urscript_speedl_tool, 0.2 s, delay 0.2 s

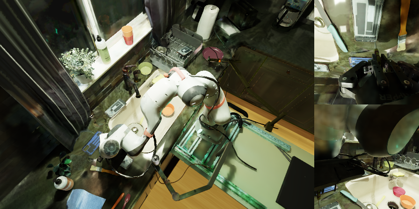R -319 1087 321, -34 92 21, -51 1 -86, 19. Camera 1182, 0 85 52, 100 0 0

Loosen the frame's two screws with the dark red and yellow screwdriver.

speedl(in_tool([0.004, 0.000, 0.009, 0.00, 0.00, 0.00]), a=5)
rq_move(255)
